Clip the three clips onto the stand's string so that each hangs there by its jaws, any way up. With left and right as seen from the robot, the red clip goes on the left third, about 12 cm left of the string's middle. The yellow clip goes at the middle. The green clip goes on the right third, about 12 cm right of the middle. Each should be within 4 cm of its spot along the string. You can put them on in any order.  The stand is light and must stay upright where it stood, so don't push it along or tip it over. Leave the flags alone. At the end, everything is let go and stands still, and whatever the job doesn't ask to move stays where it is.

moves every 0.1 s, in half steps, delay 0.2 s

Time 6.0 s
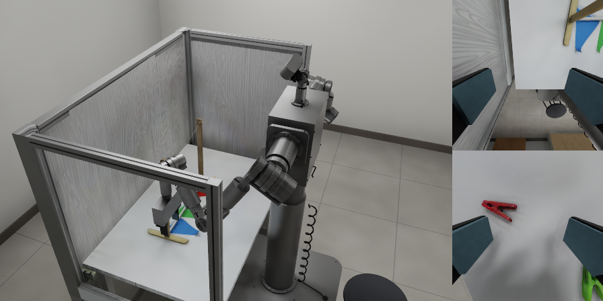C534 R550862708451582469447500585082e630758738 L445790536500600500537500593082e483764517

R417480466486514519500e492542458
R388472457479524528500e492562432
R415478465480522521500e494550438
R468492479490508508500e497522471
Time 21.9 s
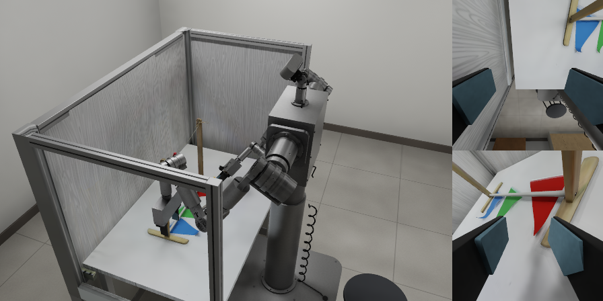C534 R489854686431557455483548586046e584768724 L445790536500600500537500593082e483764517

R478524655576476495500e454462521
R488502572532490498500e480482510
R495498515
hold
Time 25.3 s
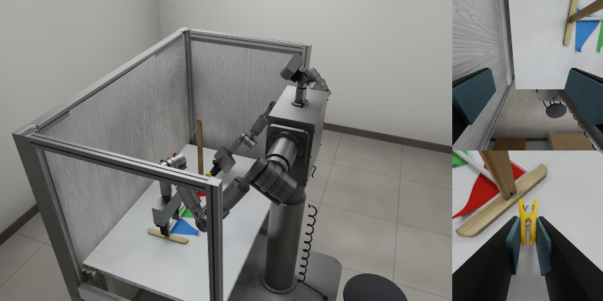C534 R481860713439576478466500594016e568758727 L445790536500600500537500593082e483764517

R507508495
R509508496499500498490
R506504498
R501502497499500498504
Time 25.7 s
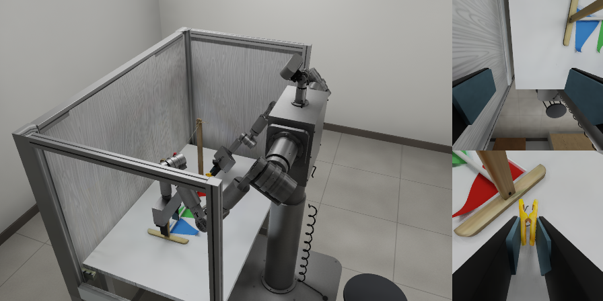C534 R481860713439576478466499594016e568757727 L445790536500600500537500593082e483764517

hold
R502500499500500500490
hold
R500502500500500500504
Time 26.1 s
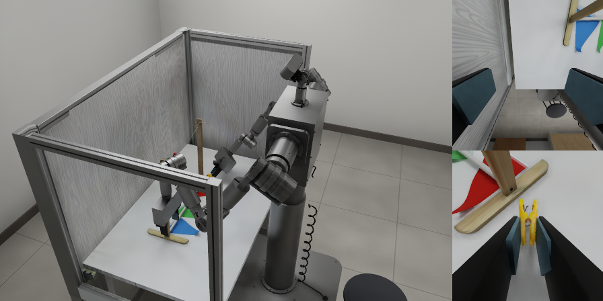C534 R482861713440577478466500594016e568757727 L445790536500600500537500593082e483764517

hold
R501500502500500500490
hold
R500500500500500500504
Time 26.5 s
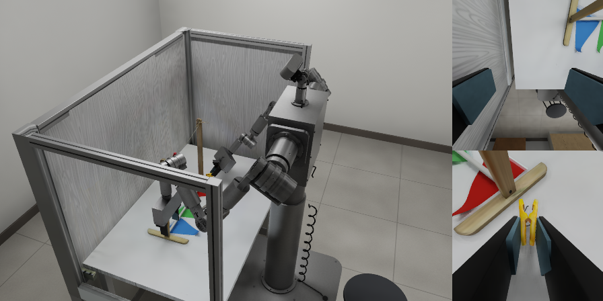C534 R482861713440577478466499594016e568757727 L445790536500600500537500593082e483764517

R504500499496504500500e505502502
R515502494485512500490e522510506
R527504493472522500490e542520509
R538504498465532499504e558526511
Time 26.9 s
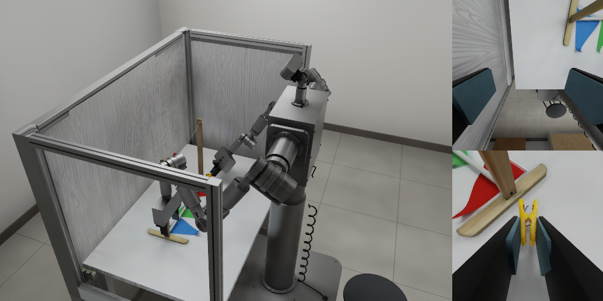C534 R482860712439576477468503595016e570758727 L445790536500600500537500593082e483764517

R544500508461536499500e568526514
R548498522461538500490e572524514
R545496531468536500490e567518512
R537496528474528500504e555514508
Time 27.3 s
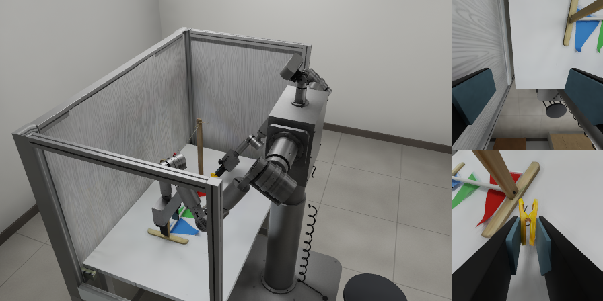C534 R490860713433569473491529595016e581763729 L445790536500600500537500593082e483764517

R523498521485516500500e534508504
R512500508496506500490e513502501
hold
R501500502500500500504
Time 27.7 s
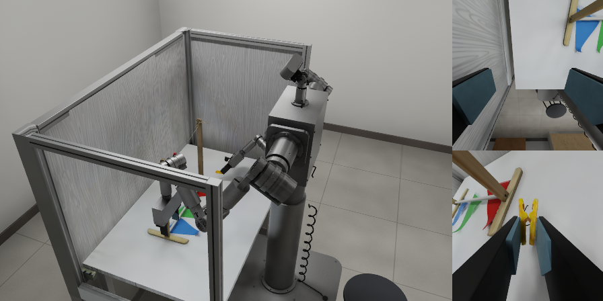C534 R496859717428565474507544590016e591766731 L445790536500600500537500593082e483764517

hold
R500500500500500500490
R496496478496500500490e499502496
R479484420482502499504e496510484
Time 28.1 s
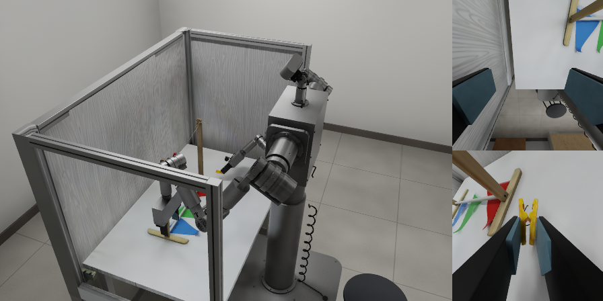C534 R496859717428565475508544590016e591766731 L445790536500600500537500593082e483764517

R460462352465504499500e493520471
R447432304452504500490e492528458
R441398295448506499490e494530448
R438366309449510503504e497530445
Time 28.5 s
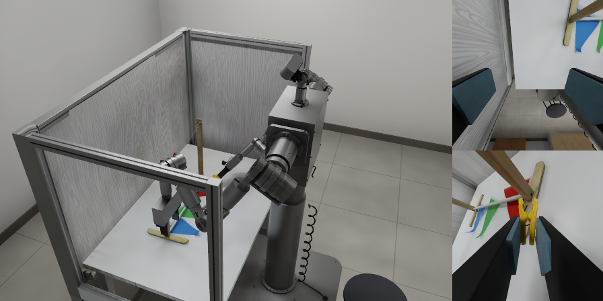C534 R492855701428562468510555583016e591767728 L445790536500600500537500593082e483764517

R442348340450514505500e499530444
R450350382455514505490e500524451
R464378426467512505490e499518460
R480422461480508504504e501510476
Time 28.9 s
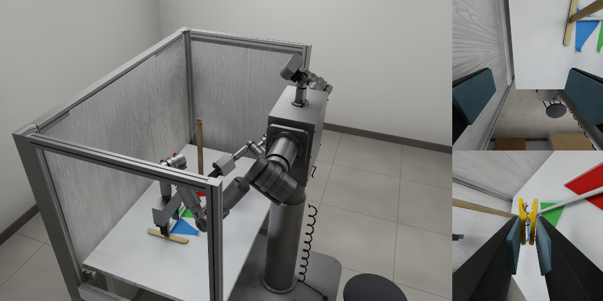C534 R477825658424543452514584552016e590774716 L445790536500600500537500593082e483764517

R494470485493502503500e501504491
R499496498498500501490
R499500498500500500504
hold
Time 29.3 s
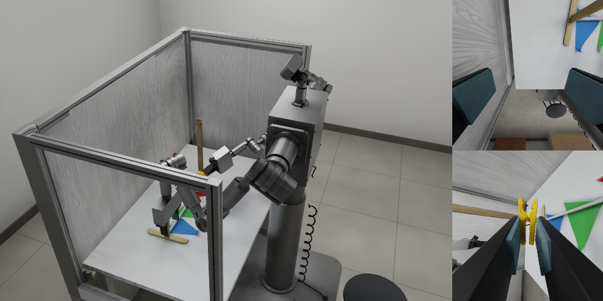C534 R474811651420535451514590540016e590777711 L445790536500600500537500593082e483764517

R500500500500500500490
hold
R485444478485504506504e499506481
R458320448453514521500e496518441
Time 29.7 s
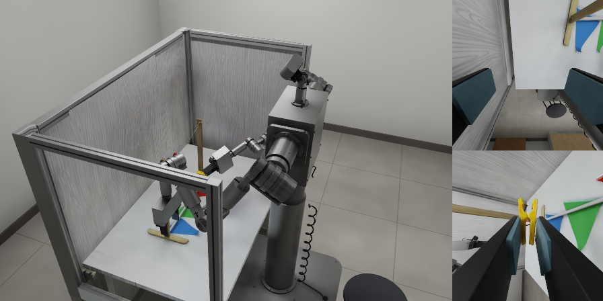C534 R474811651420535451515590540016e590777710 L445790536500600500537500593082e483764517

R451236457431522532490e495524413
R471288486445518524504e497516428
R490410502476508510500e498506468
R500484500
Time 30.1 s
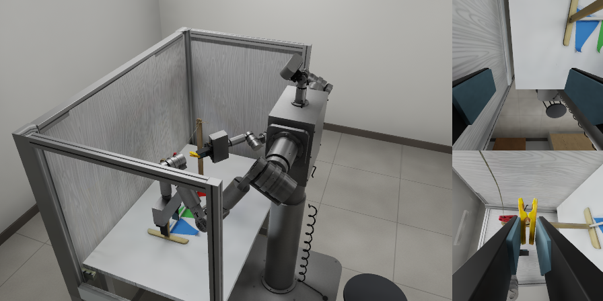C534 R466772644412504453502600506016e590780700 L445790536500600500537500593082e483764517

hold
hold
hold
hold
